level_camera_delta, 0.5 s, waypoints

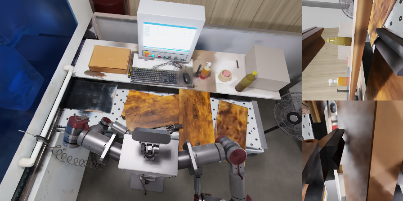R 363 1178 254, 9 -14 99, 5 -99 -14, 23. L 246 1166 383, 96 6 27, -4 100 -7, 60. Camera 1379, 2 89 46, 100 -2 0

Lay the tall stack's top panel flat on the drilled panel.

R500500500500500500477 L455500490500500500503
